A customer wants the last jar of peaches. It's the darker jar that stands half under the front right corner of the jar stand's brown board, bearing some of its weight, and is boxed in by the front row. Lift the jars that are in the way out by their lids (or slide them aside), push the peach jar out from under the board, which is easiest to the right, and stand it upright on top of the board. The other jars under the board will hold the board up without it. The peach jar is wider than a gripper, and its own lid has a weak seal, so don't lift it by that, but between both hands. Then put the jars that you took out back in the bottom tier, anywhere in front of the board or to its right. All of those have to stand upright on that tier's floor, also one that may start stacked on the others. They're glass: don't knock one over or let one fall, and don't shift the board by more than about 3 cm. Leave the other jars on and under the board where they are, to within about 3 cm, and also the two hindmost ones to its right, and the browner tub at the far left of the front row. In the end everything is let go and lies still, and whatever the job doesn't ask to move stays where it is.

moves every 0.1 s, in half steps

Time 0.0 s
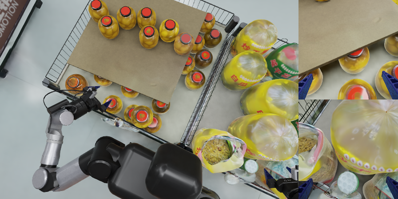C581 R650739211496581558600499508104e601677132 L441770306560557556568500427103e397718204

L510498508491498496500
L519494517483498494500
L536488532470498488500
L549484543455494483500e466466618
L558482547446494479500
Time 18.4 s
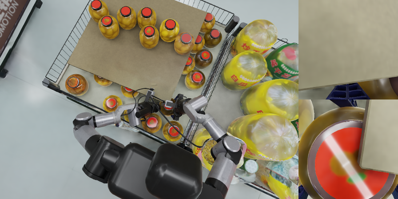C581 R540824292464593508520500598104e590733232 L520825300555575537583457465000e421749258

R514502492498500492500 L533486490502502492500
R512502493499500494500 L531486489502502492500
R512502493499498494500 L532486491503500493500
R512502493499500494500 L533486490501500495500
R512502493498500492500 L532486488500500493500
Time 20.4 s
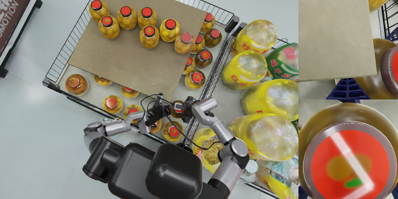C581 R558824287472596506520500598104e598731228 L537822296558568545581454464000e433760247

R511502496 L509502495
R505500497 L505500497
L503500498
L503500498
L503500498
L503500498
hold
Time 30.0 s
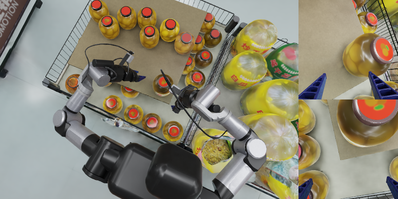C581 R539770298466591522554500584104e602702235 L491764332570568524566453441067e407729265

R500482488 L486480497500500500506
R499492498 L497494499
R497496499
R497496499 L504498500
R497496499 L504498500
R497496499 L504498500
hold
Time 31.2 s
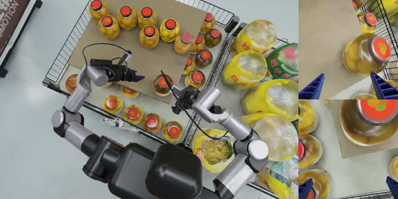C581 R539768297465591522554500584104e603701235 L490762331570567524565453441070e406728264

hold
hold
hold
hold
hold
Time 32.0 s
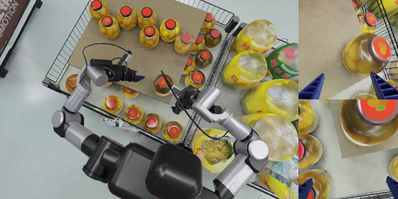C581 R539768297465591522554500584104e603701235 L490762331570567524565453441070e406728264

done
